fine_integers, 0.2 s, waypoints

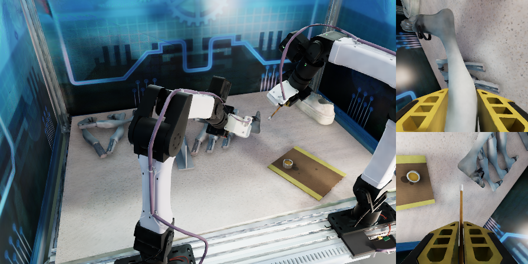R 332 -178 236, 39 8 -92, 80 46 38, 3. L 363 5 144, 50 -47 -73, -57 45 -69, 30. Camera -428 303 751, 77 -20 -60, -24 -97 1
33174,-17788,23603,14378,24154,3965,285,36268,486,14405,-11491,24297,-9971,3046

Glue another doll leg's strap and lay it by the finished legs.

33707,-17367,24474,14069,23882,4463,0,37094,12,15298,-11265,23723,-10537,0
